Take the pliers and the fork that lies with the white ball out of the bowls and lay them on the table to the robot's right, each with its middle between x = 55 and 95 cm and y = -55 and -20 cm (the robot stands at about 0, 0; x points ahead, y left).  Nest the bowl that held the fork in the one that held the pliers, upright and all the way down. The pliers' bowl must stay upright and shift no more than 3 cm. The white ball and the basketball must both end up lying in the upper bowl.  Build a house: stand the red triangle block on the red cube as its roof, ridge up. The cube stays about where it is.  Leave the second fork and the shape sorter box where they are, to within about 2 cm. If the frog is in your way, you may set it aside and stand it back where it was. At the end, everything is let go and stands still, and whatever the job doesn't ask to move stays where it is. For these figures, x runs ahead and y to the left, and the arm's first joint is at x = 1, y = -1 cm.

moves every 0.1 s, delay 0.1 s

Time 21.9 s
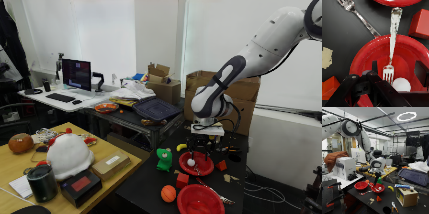C522 R548627404497596473401500512059e603479357

hold
R501498500
R501498499
R501498499
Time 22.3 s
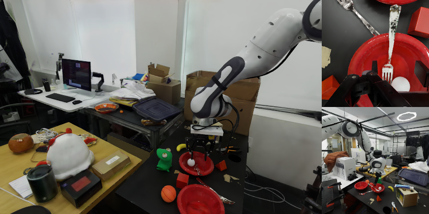C522 R547628405497596473401500512059e603480357

R501498499
R501498499
R501498499
R501498499
R501498499
R501510497500500500467
R501519495500500500467
R501522495500500500471
R499526495500500500481
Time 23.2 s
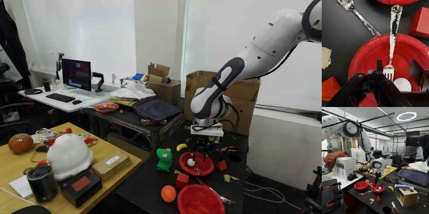C522 R548629404497596472401500512041e603481357

R496526498501500501491
R493525501
R492522502
R491520503
